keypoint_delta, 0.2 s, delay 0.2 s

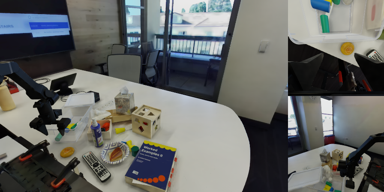R -482 524 638, 2 100 3, 100 -1 -7, 85. Camera 640, -1 43 90, 100 1 0

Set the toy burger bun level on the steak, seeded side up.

R518546472517499556516495504
